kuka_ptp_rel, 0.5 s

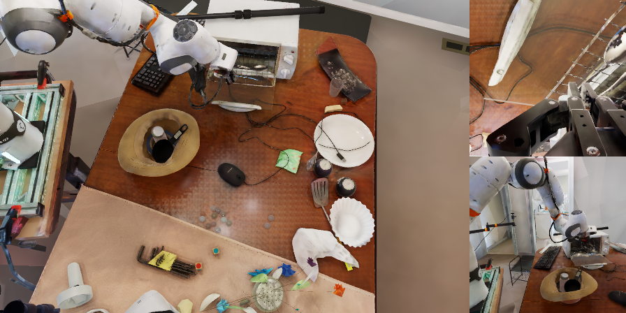R joints 8 46 10 -102 5 177 -6, 723 227 125, 42 23 -88, -26 96 13, 10. Camera 660 -554 1078, 4 43 -90, 100 -8 0

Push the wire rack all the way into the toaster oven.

PTP_REL {A1 -6.89, A2 2.08, A3 5.72, A4 2.38, A5 -4.88, A6 -4.32, A7 -12.49}
GRIP(6.1)
